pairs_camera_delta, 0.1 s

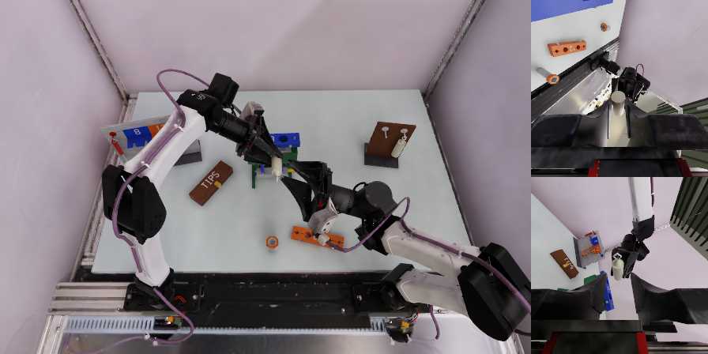R 54 -7 773, -96 -28 -6, 24 -69 -68, 48. L 23 -47 804, 87 39 30, 49 -63 -60, 23. Camera 960, -1 -51 -86

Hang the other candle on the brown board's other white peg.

R: position x=-12 y=-7 z=+6 rotation rx=-1.1 ry=+1.8 rz=+1.2 grip=+1 | L: grip=-23
